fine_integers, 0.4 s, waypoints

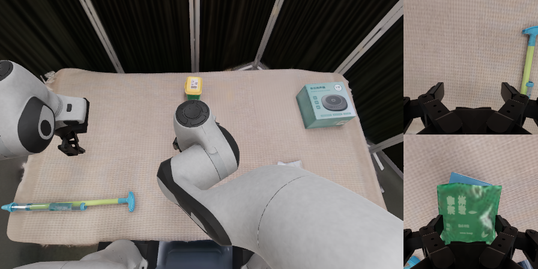R 349 19 138, 0 0 -100, -32 -95 0, 74. L 372 379 200, -1 0 -100, -99 -16 1, 85. Camera 150 -5 853, 37 1 -93, 6 -100 1
34892,1888,13838,30958,-5161,71,7435,37205,37932,19959,23894,-20319,-63,8469

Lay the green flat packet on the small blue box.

37156,1457,10153,30939,-5327,-64,6000,37210,37937,20016,23898,-20342,-81,8466
